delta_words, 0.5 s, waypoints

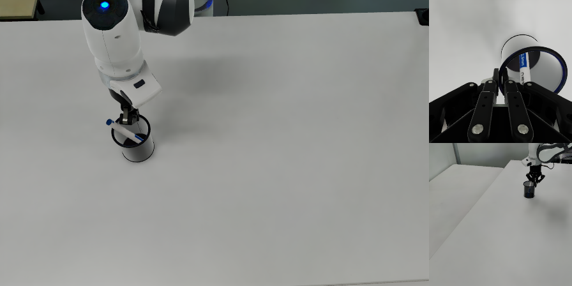R -180 755 432, -6 100 1, -6 1 -100, 9. Camera 852, 2 90 43, 100 -2 0

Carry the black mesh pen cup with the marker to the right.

R left 79 up 23 away 8 ccw 2 close 9
